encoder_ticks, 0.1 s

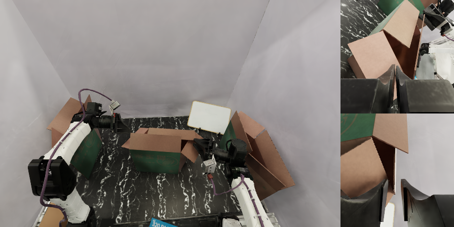R joints -6 61 40 7 -76 -89, 300 -179 286, 33 94 -7, 25 -1 97, 26. L joints 2 102 94 -46 77 7, 370 153 290, 16 -97 -19, -66 -25 71, 0. Camera -78 -56 867, 71 0 -71, 2 -100 1
1984,2741,2503,2129,1182,1038,26,2069,3210,3112,1525,2921,2125,0

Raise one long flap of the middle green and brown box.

1985,2741,2503,2123,1180,1036,26,2068,3214,3122,1511,2925,2131,0
